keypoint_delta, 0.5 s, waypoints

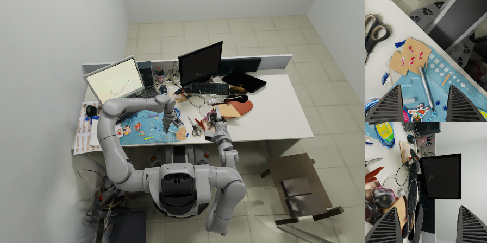R 191 1023 636, -6 33 94, -3 -94 33, 119. L -100 1239 657, 0 100 0, -70 0 -71, 95. Camera 1308, -1 87 50, 100 2 0

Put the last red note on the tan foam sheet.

L412426503493500474510500526
